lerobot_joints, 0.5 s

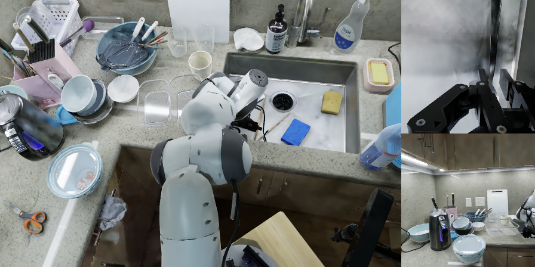R joints -29 64 -16 -80 50 135 -29, 549 -430 -131, 21 21 -95, 67 68 30, 22. Camera 50 -117 964, 42 -15 -89, -53 -84 -11
{"j1.pos": -29.1, "j2.pos": 64.1, "j3.pos": -16.2, "j4.pos": -79.9, "j5.pos": 49.5, "j6.pos": 135.3, "j7.pos": -28.9, "grip.pos": 25}

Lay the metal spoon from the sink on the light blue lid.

{"j1.pos": -29.0, "j2.pos": 64.5, "j3.pos": -16.2, "j4.pos": -79.9, "j5.pos": 49.5, "j6.pos": 135.5, "j7.pos": -28.9, "grip.pos": 25}
